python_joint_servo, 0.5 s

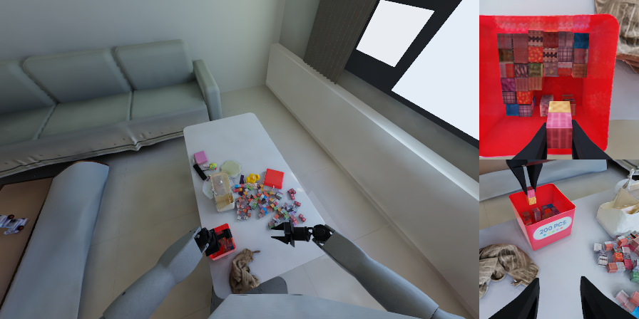R joints 7 -41 36 90 -10 11 44, 347 -101 226, 13 88 -46, 99 -14 1, 35. L joints -9 37 -36 -97 -25 44 47, 312 187 142, 4 -17 -99, -93 -36 3, 19. Torso joints -170. Base. Camera 162 59 1059, 61 0 -80, 0 -100 -1
right.servo_j([0.126, -0.723, 0.624, 1.577, -0.168, 0.184, 0.761])
right.gripper.move(0.035)
left.servo_j([-0.157, 0.652, -0.626, -1.687, -0.429, 0.768, 0.817])
left.gripper.move(0.019)
torso.move(-0.170)
base.move(0.000, 0.000, 0.000)

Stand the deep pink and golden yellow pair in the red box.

right.gripper.move(0.036)
left.servo_j([-0.124, 0.579, -0.641, -1.599, -0.536, 0.781, 0.849])
left.gripper.move(0.007)
